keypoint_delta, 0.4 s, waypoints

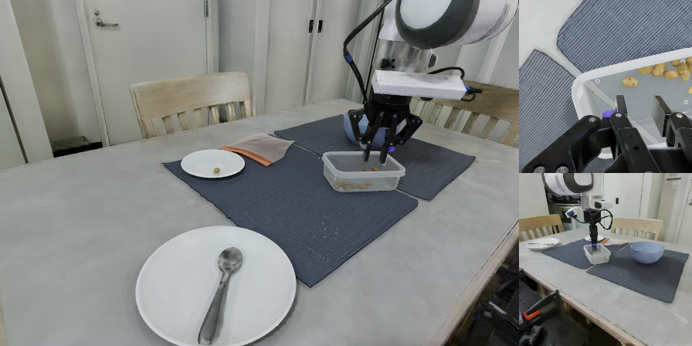R 248 253 573, -1 100 0, -100 -1 9, 30. Camera 324, 3 47 88, 100 -5 0

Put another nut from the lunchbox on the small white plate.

R500555496497500501506501497
